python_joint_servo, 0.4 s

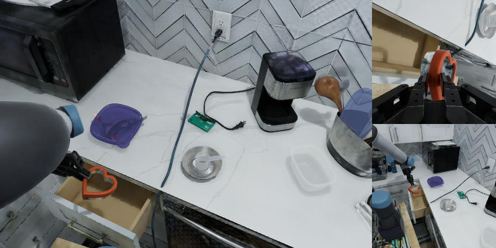R joints -130 -86 127 -110 -122 37, 215 266 104, 21 -57 -79, 27 -75 61, 20. Camera -82 -212 838, 61 29 -74, 42 -91 0
arm.servo_j([-2.263, -1.497, 2.223, -1.928, -2.121, 0.638])
arm.gripper.move(0.020)

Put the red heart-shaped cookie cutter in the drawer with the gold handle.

arm.servo_j([-2.267, -1.468, 2.234, -1.966, -2.124, 0.634])
arm.gripper.move(0.000)
